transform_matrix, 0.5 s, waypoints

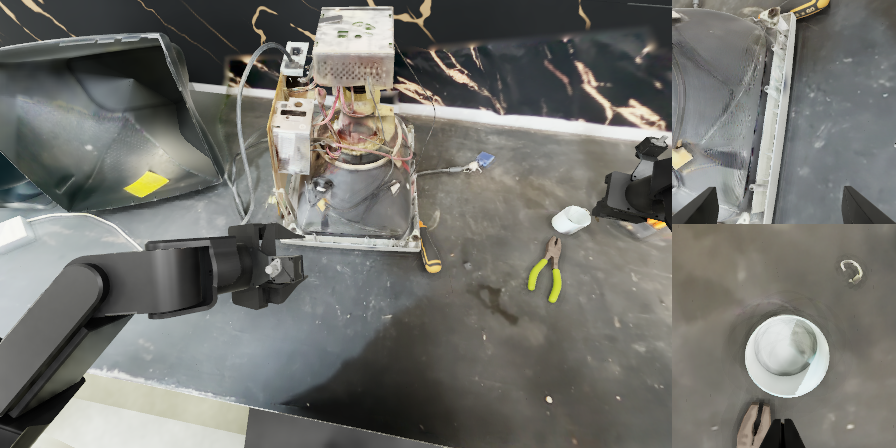R 504 -483 98, 29 -11 -95, -34 -94 1, 1. L 378 82 165, 39 -67 -63, -88 -7 -47, 55. Base. Camera 220 27 540, 50 0 -87, 0 -100 0
right matrix: 0.893 -0.344 0.290 0.504 -0.325 -0.939 -0.112 -0.483 0.311 0.006 -0.950 0.098; gripper: 0.001
left matrix: -0.271 -0.879 0.392 0.378 -0.735 -0.073 -0.674 0.082 0.621 -0.471 -0.627 0.165; gripper: 0.055
base: 0.000 0.000 0.000

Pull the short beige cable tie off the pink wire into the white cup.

right matrix: 0.930 -0.330 0.164 0.518 -0.325 -0.944 -0.056 -0.483 0.173 -0.001 -0.985 0.061; gripper: 0.000
left matrix: -0.271 -0.879 0.392 0.378 -0.736 -0.074 -0.673 0.083 0.621 -0.471 -0.627 0.165; gripper: 0.056
base: 0.000 0.000 0.001
